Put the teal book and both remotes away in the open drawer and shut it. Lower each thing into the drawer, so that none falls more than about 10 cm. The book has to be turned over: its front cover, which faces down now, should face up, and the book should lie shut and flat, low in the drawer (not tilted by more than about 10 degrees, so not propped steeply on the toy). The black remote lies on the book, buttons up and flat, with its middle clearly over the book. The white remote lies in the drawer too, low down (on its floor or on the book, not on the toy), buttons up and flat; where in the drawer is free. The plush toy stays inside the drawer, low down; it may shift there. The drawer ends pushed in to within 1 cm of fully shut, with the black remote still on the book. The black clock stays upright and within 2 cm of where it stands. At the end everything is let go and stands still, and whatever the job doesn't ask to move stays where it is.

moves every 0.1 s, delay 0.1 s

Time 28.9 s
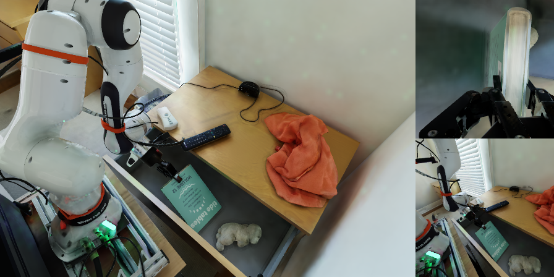C554 R473724362570557457543418462025e437568383

hold
hold
R500516501502500501540
R499531502504500503540
R499537502505501504540
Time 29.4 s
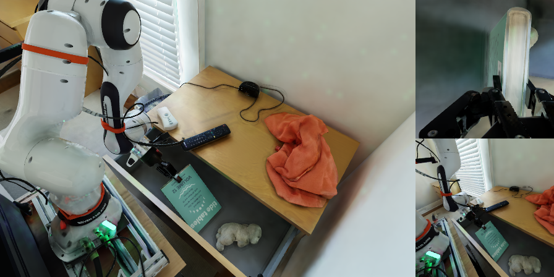C554 R473724362570557457543418462030e437568384

R495550504508501508540
R491560505510502512540
R490564505513502515534
R490564504514503517525
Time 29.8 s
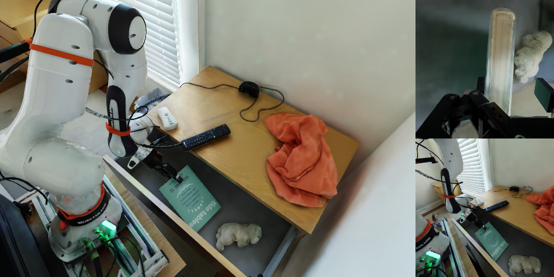C554 R472733364567564463549424457068e440573386

R491558502514503518516
R491552500513503518508
R485542504512504516500
R479534508511504515500
